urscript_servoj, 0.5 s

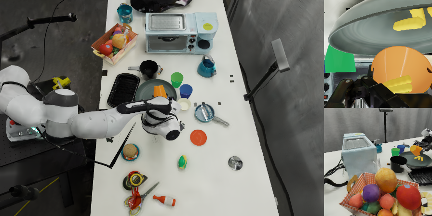R joints -56 75 46 -73 15 113 -116, 683 -95 81, 15 88 -45, -98 18 3, 75. Camera 447 -711 1207, 17 42 -89, 93 -36 1
servoj([-0.9797, 1.3014, 0.8115, -1.2657, 0.2602, 1.9671, -2.0316])
rq_move(36)

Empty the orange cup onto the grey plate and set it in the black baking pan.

servoj([-0.9614, 1.4809, 0.8781, -1.0360, 0.3046, 1.7930, -2.0651])
rq_move(152)
